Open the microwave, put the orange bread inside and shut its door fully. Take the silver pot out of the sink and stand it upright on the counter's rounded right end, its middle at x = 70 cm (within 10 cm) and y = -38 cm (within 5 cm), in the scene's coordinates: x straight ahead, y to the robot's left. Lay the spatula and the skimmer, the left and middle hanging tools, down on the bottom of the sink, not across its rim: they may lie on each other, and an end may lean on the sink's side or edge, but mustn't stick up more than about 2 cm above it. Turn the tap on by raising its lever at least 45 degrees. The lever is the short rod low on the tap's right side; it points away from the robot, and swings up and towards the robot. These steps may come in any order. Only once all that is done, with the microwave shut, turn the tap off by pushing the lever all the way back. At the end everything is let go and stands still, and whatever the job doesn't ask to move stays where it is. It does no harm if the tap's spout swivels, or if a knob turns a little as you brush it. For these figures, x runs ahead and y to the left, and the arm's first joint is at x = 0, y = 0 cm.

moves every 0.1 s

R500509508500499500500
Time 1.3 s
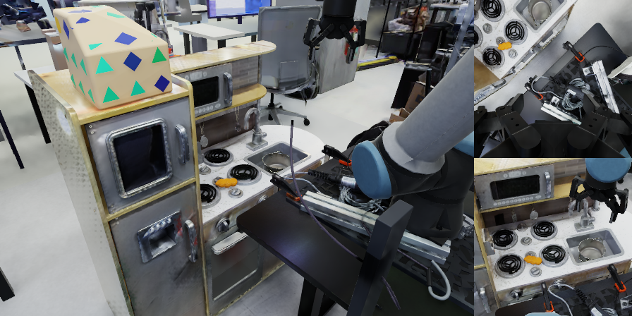C531 R559553454500600501600500495085

R501518516500498500500
R501536531500496501491
R502552543499494501491
R503567555499492502483
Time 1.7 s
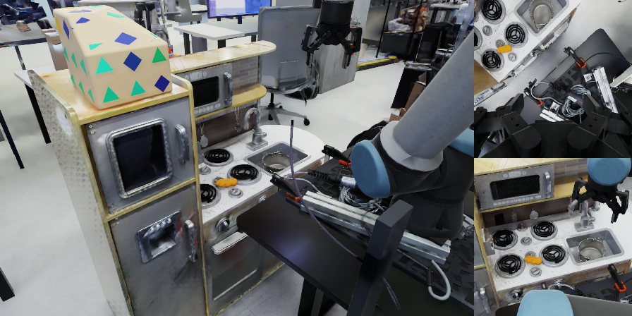C531 R559560461499600501600501498081

R503578563499491502484
R504584568499490502484
R504587570499489502485
R504589571499489502485
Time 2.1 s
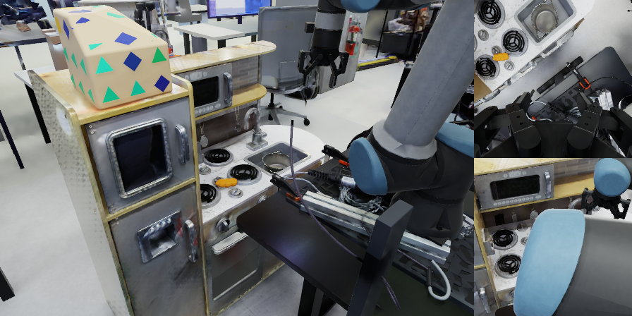C531 R560578477497600501600503506065

R504590572499489502486
R504590572499489502485
R504591572498489502486
R504590572498490502485
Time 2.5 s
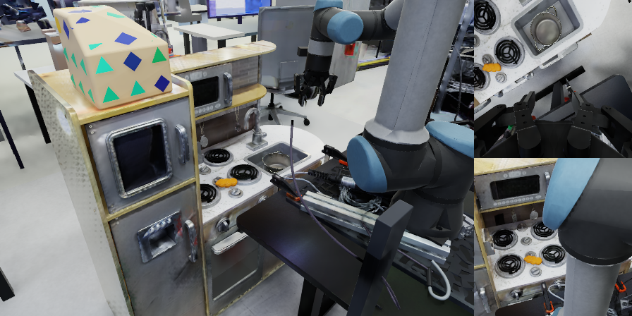C531 R561599495496600500599504515051

R504590572499490503486
R504590573499490503485
R504590573499489503486
R502591571499490502487
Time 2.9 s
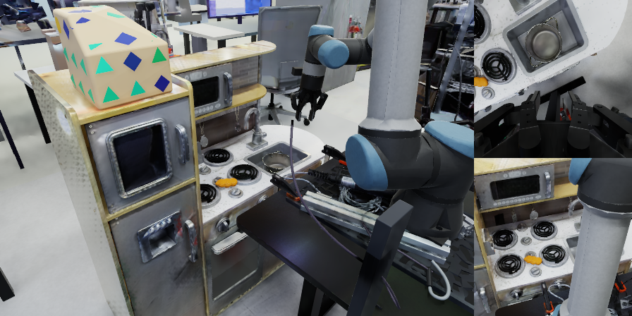C531 R561620513493600499597507523036

R501593569499490502487
R497596561499492502491
R494598555499493502492
R491592542500496501500
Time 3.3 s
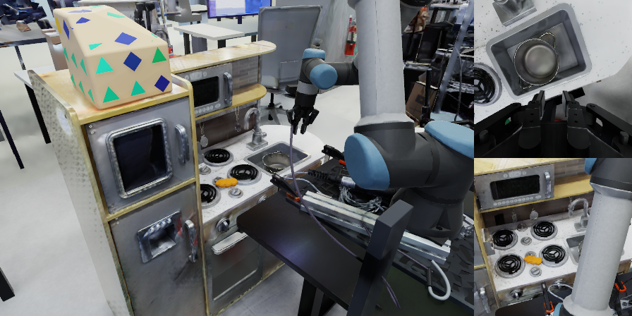C531 R561642529492600498595508530025

R490585532
R490569521
R491555514
R493540508
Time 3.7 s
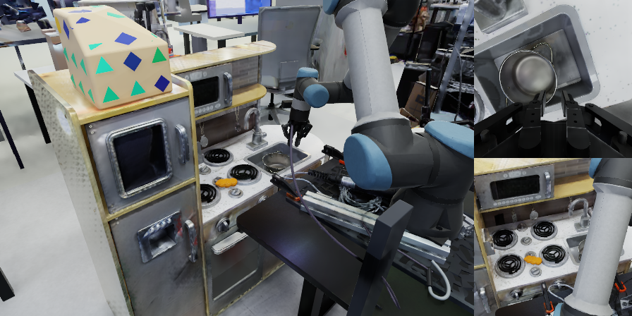C531 R559659535492600498595508531024

R495529505
R496519502
R498512501
R498507500
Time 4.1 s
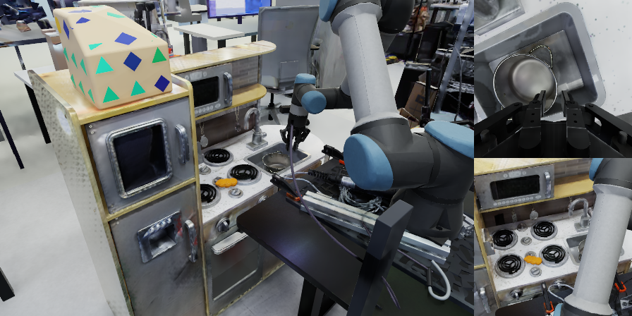C531 R558665537492600498595508532024

R499504499
R499503499
R499502498
R499502498
R500502499
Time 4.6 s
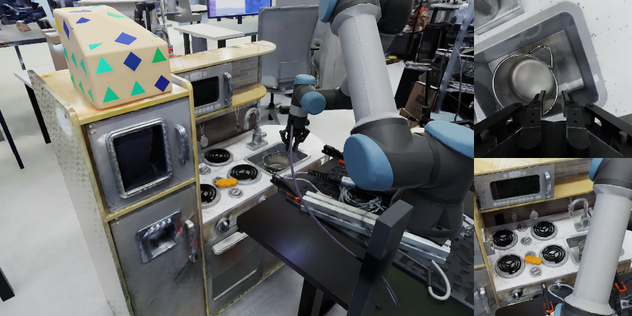C531 R558665537492600498595508532024

R500501499
R500513499499499500500
R500526499
R500534500
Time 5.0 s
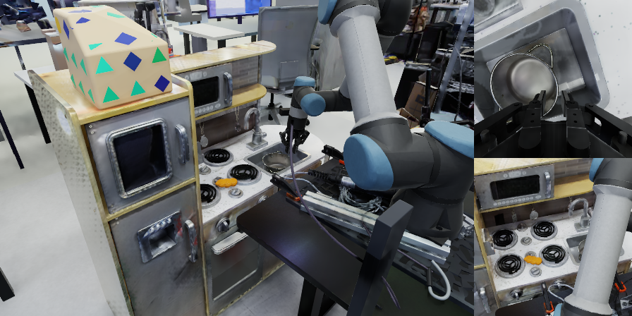C531 R558668536492600497594509532024

R500539500
R500533500
R500526500
R500518501
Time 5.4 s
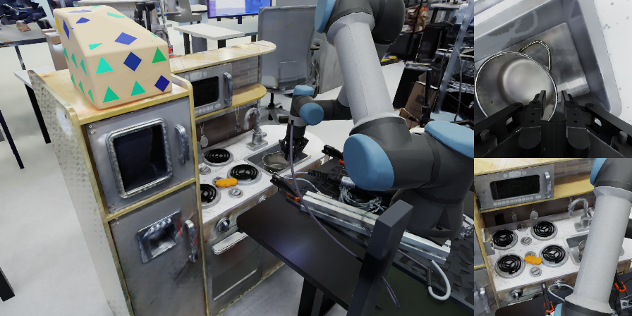C531 R558676536492600497594509532024

R500512501
R500508501500500500476
R500506501500500500476
R500503501500500500476
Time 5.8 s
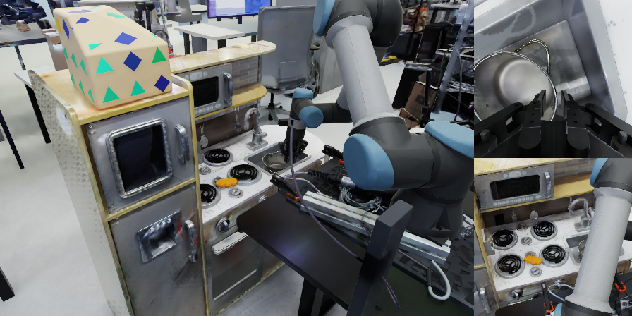C531 R558679536492600497594509532024

hold
R500501501500500500490
R501500500500500500493
R501500500500500500493
R501488500500500500493
R501476500
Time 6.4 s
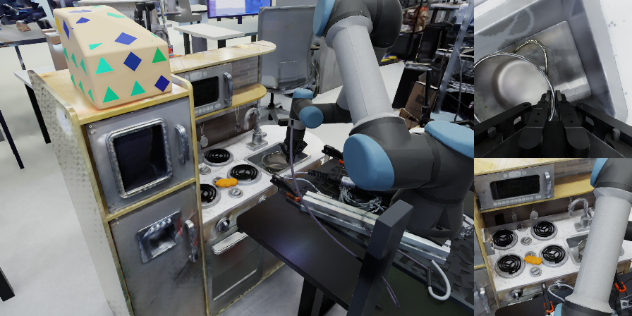C531 R558679536492600497594509532007

R501456500
R501439500
R505431504
R509427507
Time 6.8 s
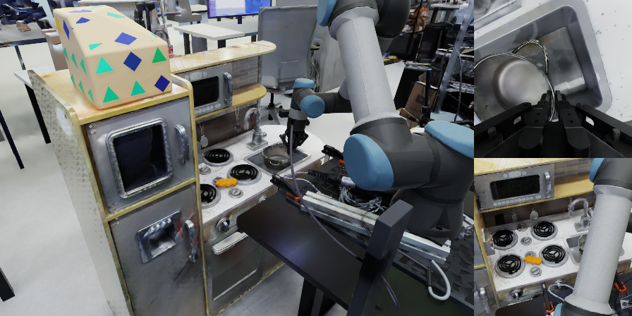C531 R558667537492600497594509532007

R525442520
R540457532
R558473548
R571484560
